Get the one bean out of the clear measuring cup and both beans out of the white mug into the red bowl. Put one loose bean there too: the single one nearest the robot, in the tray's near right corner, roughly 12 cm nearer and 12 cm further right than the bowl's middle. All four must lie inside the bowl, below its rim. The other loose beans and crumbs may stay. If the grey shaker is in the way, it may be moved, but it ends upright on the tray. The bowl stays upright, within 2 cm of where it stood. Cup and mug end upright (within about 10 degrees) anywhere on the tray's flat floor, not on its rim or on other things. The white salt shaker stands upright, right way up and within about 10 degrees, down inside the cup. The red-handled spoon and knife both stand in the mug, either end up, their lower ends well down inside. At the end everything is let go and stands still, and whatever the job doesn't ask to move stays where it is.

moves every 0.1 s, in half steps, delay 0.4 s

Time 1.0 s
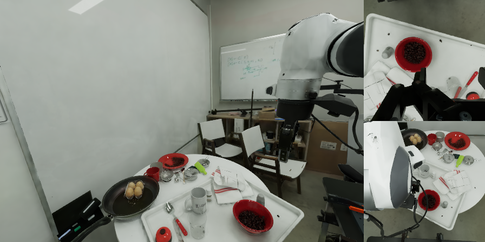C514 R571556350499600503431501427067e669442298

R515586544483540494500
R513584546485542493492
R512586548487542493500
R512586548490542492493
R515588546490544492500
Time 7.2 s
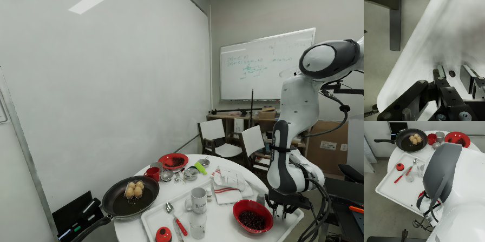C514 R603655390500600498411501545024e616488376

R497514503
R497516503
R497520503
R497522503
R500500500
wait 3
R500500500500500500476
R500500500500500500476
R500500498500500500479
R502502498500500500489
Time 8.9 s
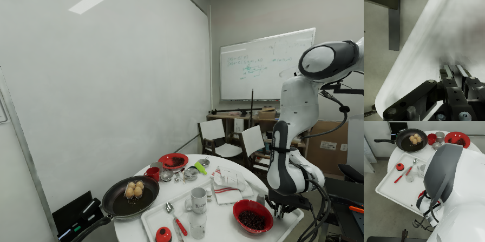C514 R603656390499600499411500546007e616488376

R500478498
R496454499
R490430498500504500493
R481408494
R472394488498508500493
R457392480497510497493
R447394478497512497493
R434410475498512498493
R424424473498512498493
R419448470498514498493
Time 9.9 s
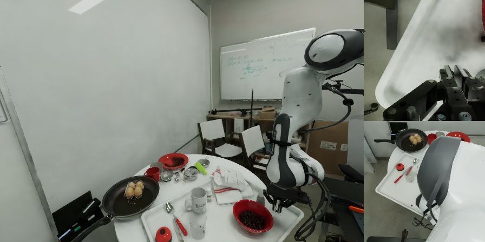C514 R600647391498600500412498547007e615481371

R416466472498514498493
R411488477498514500493
R410504480498512500493
R435508490498510500493
R446524496498508498493
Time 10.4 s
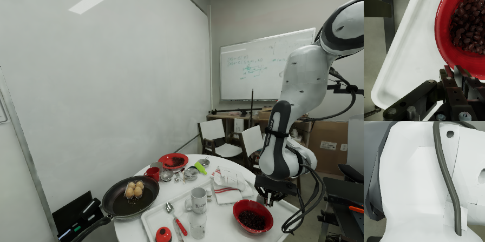C514 R587636387499600500414499552007e608471356

R455534498497508497493
R459536499497506497493
R465538501498506500493
R471536500
R477532501
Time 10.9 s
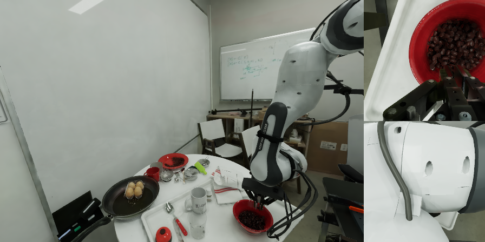C514 R574636384499600501417499555007e601472349

R478528499
R476522499
R478520497
R480518500
R482520500
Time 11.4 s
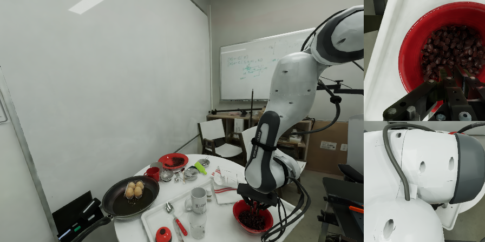C514 R571643384500600500417500556007e597478350

R484516501
R485512501
R485506503
R485502503
R485500503
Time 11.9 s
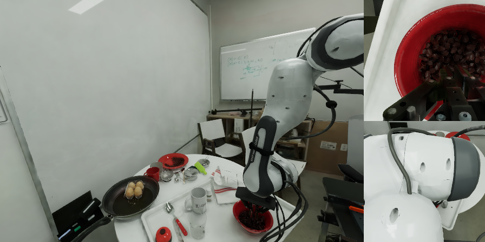C514 R570646383500600499417501556007e595481351

R485498503
R487498501
R492500500
hold
hold
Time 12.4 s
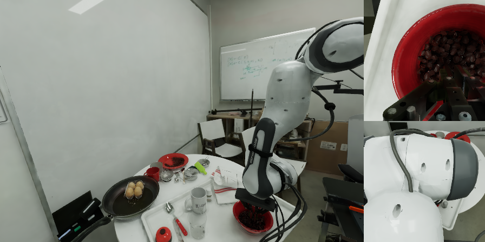C514 R569647383500600499418501557007e595482351

hold
hold
hold
hold
R500498500500498500514
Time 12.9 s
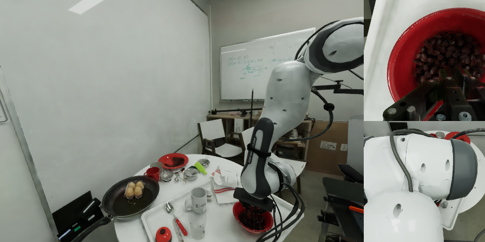C514 R568647383499600500419500558007e594483351

R500498500500498498510
R500498500498498498517
R502498500498498498508
R502492500498500498506
R504484501
R496468499496500501500
R489450495493500503500
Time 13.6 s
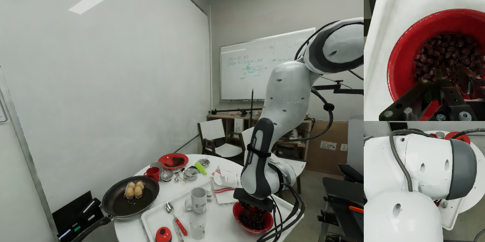C514 R568647383499600500418499557021e594483351

R471432492488500508500
R460420487483500511500
R447420482476500515505
R437426478471500520505
R427440478466498525506
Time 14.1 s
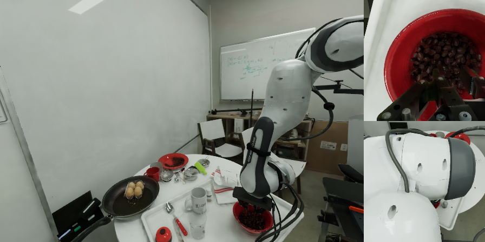C514 R566645384498600500418499557024e595481350

R420450481463498527500
R416460482463498529500
R412468483463498531500
R406474482461498530505
R403482483461498530505
